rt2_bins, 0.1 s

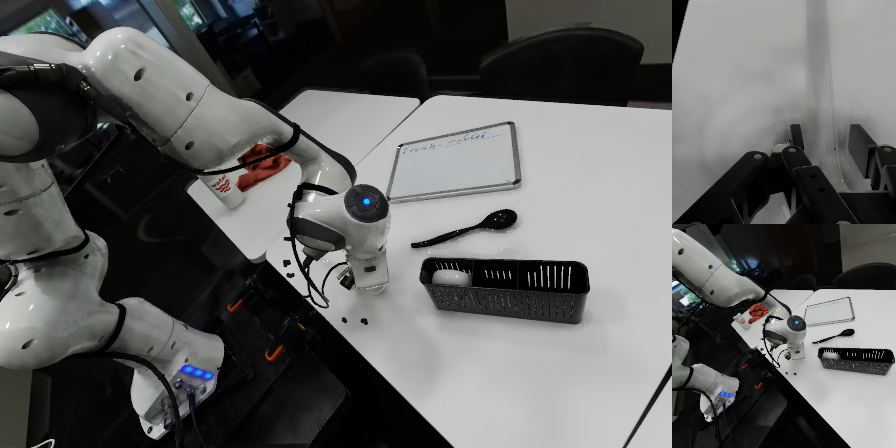R 406 -133 28, -5 47 -88, 99 11 0, 40. Camera 223 -635 647, 29 72 -63, 66 -63 -42

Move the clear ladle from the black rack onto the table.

0 128 128 128 128 128 128 141
